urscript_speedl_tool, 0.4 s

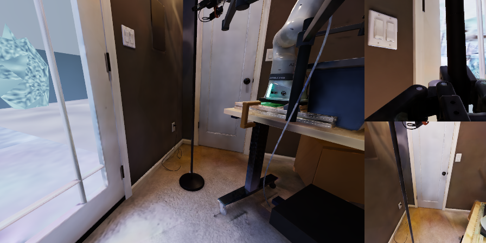R 79 -453 1110, -81 46 -36, 41 0 -91, 17. Camera 903, 0 28 96, 100 0 0

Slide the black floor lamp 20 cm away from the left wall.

speedl(in_tool([0.000, -0.003, -0.003, 0.00, 0.00, -0.01]), a=5)
rq_move(254)
